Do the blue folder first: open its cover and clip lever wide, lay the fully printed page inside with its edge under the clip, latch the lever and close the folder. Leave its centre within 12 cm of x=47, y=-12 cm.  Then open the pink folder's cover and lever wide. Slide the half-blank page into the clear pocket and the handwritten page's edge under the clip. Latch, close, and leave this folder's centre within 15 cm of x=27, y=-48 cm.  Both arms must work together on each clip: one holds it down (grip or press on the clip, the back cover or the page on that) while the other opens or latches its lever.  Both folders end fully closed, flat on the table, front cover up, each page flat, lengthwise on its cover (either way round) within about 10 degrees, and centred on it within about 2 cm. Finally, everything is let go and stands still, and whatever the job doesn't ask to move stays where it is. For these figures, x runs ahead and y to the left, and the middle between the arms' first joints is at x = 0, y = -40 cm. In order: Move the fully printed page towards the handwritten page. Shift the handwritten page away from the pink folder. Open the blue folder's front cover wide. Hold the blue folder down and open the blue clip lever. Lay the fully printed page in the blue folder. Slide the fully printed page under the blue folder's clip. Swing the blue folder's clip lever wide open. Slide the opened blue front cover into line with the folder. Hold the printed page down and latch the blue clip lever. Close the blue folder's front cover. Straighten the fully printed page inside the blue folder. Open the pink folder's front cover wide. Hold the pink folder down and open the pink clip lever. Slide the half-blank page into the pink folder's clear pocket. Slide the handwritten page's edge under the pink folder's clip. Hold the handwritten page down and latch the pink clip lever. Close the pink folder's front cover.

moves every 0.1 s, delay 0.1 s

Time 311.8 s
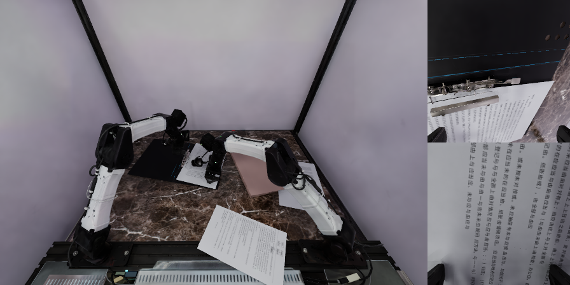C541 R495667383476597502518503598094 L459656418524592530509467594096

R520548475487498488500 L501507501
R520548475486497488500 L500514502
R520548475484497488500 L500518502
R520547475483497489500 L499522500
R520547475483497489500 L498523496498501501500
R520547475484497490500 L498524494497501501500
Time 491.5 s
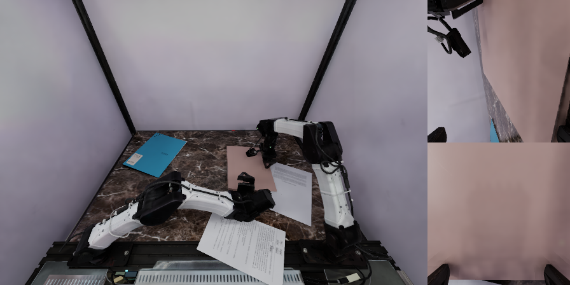C541 R572666405505600497508503600086 L534655365509536593491593465096

R506539475486498501500 L489511510501498505500
R506539475486498501500 L489512509500498506500
R506538475486498501500 L488512509500498506500
R506538476486498501500 L488512509500498506500
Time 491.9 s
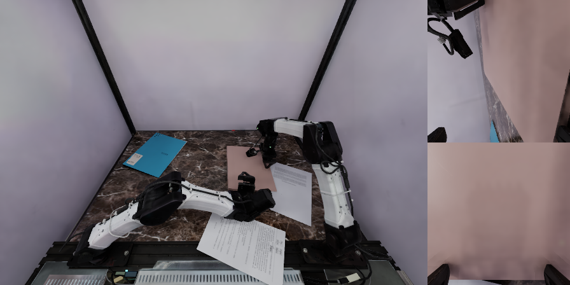C541 R572666405505600497508503600086 L535655365509536593492593465096

R506538476486498501500 L488512509500498506500
R506538475486498501500 L488512509500498506500
R506539475486498501500 L489512509500498506500
R506539475486498501500 L489511508500498505500
R506538475486498501500 L490510508500498504500
R506538476486498501500 L491509507500498504500
R506538476486498501500 L492508507500498503500
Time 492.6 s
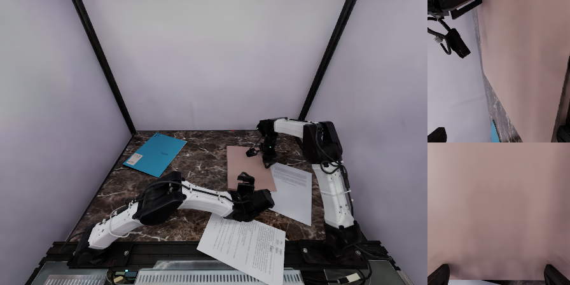C541 R572666405505600497508503600086 L534656365509536593490593465096

R506538475486498501500 L495504506
R506538475486498501500 L495504505
R506538475486498501500 L495504505
R506538475486498501500 L495503500
R506538475486498501500 L495502497
R506538475486498500500 L495502494
R506538475486498500500 L495501492
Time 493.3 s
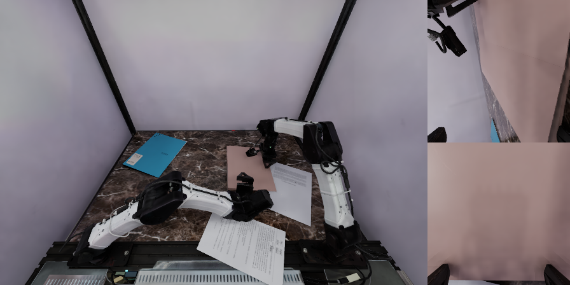C541 R572666405504600497508503600086 L533657365508536593489593465096

R506538475486498500500 L496499489
R507538475486498500500 L497498487
R507539475486498500500 L500497484
R507539475486498500500 L501498485
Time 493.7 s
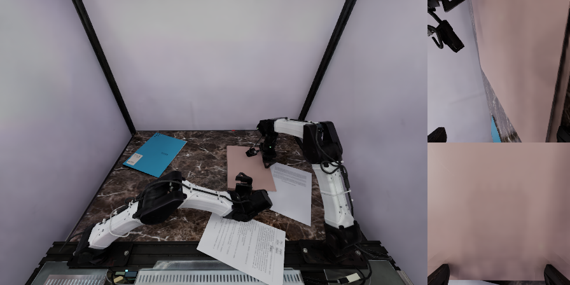C541 R572666405504600497508503600086 L531657366506536593488593465096

R506538475486498500500 L503499485
R506539474486498500500 L504498485
R506539474486498500500 L504499485
R507539475486498500500 L504499485
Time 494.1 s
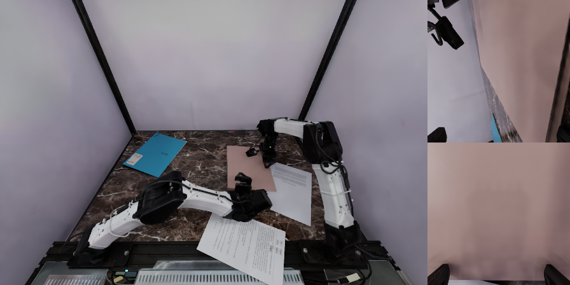C541 R572666405504600497508503600086 L530657366505536593488593465096

R507538476486498500500 L504499485
R507538476486498500500 L505499485
R506539474486498500500 L504499488
R506538475486498500500 L505499489
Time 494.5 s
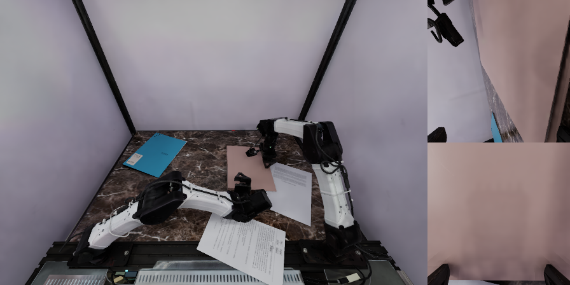C541 R572666405504600497508503600086 L529657365503535594488593466096

R506538475486498500500 L506499491
R507538475486498500500 L506499493
R507539475486498500500 L505499496
R507539475486498500500 L504499499
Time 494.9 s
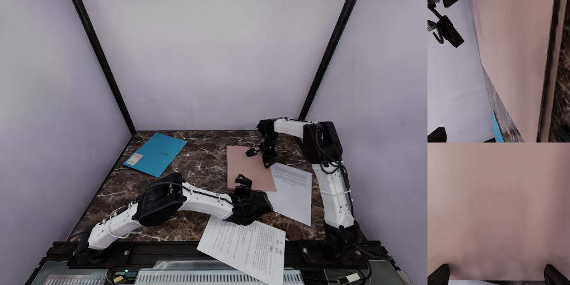C541 R572666405504600497508503600086 L530657363504535594487593466096

R506538475486498500500 L504499500
R506538475486498500500 L503499501
R506538475486498500500 L503499501
R507539475486498500500 L502499501
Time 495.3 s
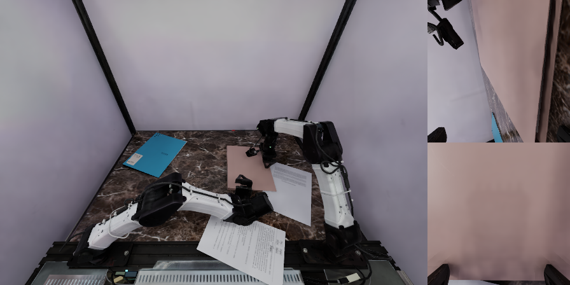C541 R572666405504600497508503600086 L530657363505536593487593465096

R507539475486498500500 L502499501
R507539475486498500500 L501499501
R506538475486498500500 L501499501
R506538475486498500500 L501499501
R506538475486498500500 L501499501
R507538475486498500500 L501499501
R507538475486498500500
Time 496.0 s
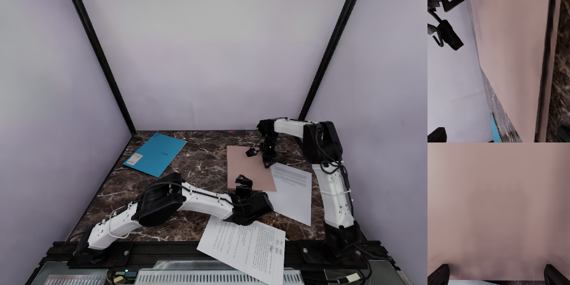C541 R572666405504600497508503600086 L531657362506536593487593465096

R507539475486498500500
R506538475486498500500
R506538475486498500500
R506539474486498500500 L500501501
R507539475486498500500 L500504501
R507538475486498500500 L499506501
R507538475486498500500 L499508501
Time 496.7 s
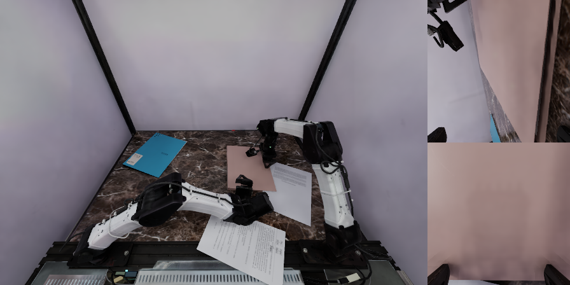C541 R572666405504600497508503600086 L531657362506536593488593465096

R506538475486498500500 L499508501
R506538475486498500500 L498509501
R506538475486498500500 L497509501
R507538475486498500500 L497509501
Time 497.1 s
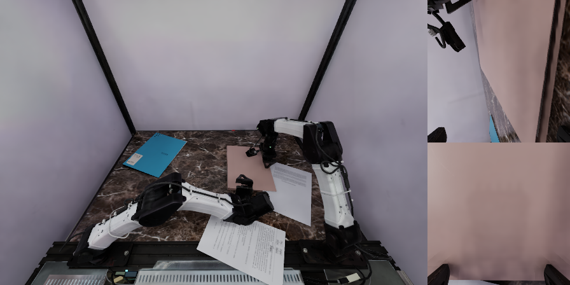C541 R572666405504600497508503600086 L532657363507536593490593465096

R507538475486498500500 L497510501501499503500
R507539475486498500500 L497510501501499503500
R506539474486498500500 L497510501501499503500
R506539474486498500500 L497509501501499503500
R506538475486498500500 L497509501501499503500
R507538476486498500500 L497508501
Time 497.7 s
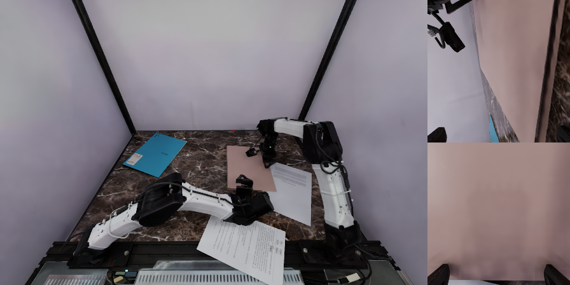C541 R572666405504600497508503600086 L532657363507536593490593465096

R507538476486498500500 L500500500500500500500
R507538475486498500500
R506538475486498500500
R506539474486498500500
